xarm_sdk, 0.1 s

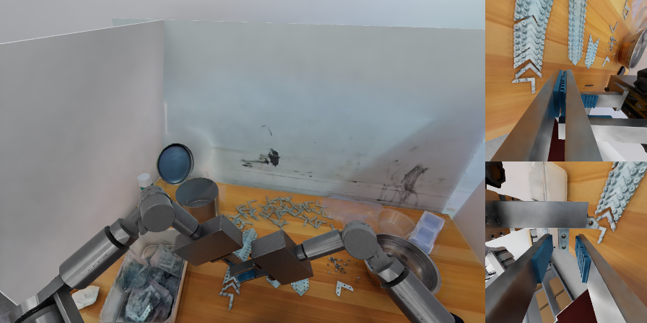R 352 4 122, 1 82 -57, 0 -57 -82, 28. L 384 8 108, 0 -57 -82, 0 -82 57, 1. Base. Camera 53 0 691, 81 -1 -59, 0 -100 1
right.set_servo_cartesian([352.2, 3.6, 121.7, -124.6, -0.4, -0.6])
right.set_gripper_position(321)
left.set_servo_cartesian([384.2, 7.8, 108.4, 145.4, 0.0, -0.1])
left.set_gripper_position(14)
base.move(0.0, 0.0, 0.0)

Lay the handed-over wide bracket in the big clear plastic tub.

right.set_servo_cartesian([350.1, 0.7, 120.9, -125.0, -0.2, -0.3])
right.set_gripper_position(325)
left.set_servo_cartesian([383.5, 6.8, 112.1, 145.1, -0.3, -0.4])
left.set_gripper_position(0)
base.move(-0.1, -0.1, 0.0)
